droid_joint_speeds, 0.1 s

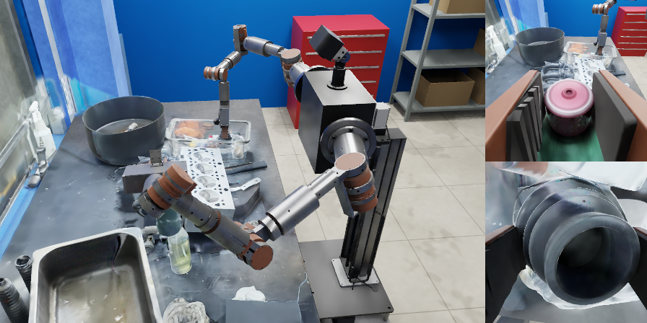R joints -16 21 13 -119 89 80 66, 335 -392 103, 1 18 -98, -9 -98 -18, 58. L joints -158 -51 88 -69 -104 108 42, 552 418 497, 5 -95 -31, -100 -5 0, 26. Camera 426 1314 1107, -8 -82 -56, -99 10 0

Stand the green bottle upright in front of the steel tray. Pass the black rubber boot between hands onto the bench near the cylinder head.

[0.40, 0.03, 0.20, -0.07, 0.40, 0.46, 0.00, 0.75, 0.78, -0.03, -0.29, -0.33, 0.01, -0.10, 0.31, 1.00]
